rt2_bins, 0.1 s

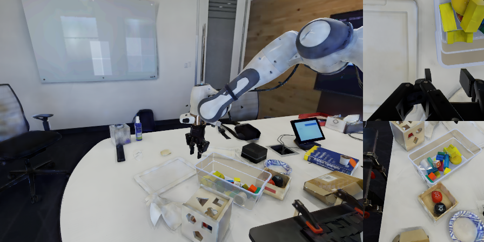R 623 293 177, 1 3 -100, -91 -41 -2, 46. Camera -151 621 662, 89 -29 -35, -30 -95 1

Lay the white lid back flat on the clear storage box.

0 132 137 127 127 128 129 124
